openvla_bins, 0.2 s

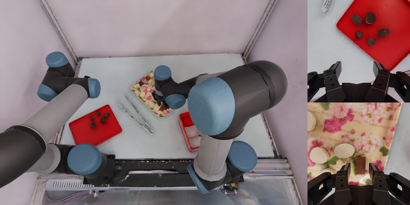R 50 17 1059, 4 51 86, 78 52 -35, 35. L -375 -22 982, 4 52 86, -33 81 -48, 59. Camera 960, -4 -51 -86

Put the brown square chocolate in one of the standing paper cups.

128 128 128 128 128 128 106 128 128 128 128 128 128 179
